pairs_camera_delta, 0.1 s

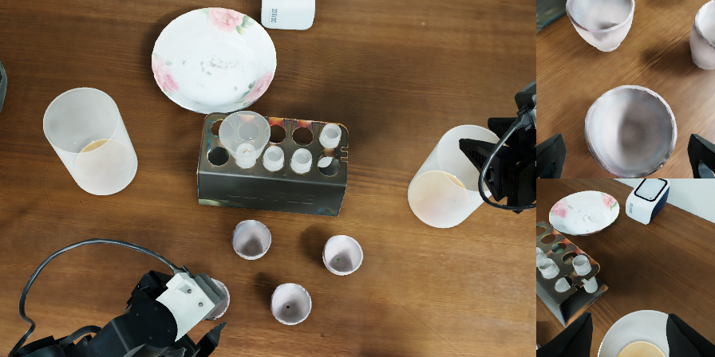R 256 -50 711, -56 -45 69, 79 -53 30, 45. L -94 172 798, 49 -19 85, 68 69 -24, 77. Camera 856, 4 -38 -92

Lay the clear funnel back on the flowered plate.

R: position x=+0 y=+0 z=+0 rotation rx=+0.0 ry=-0.1 rz=+0.0 grip=+1 | L: position x=+12 y=-49 z=-55 rotation rx=+2.7 ry=+2.7 rz=-4.3 grip=+2
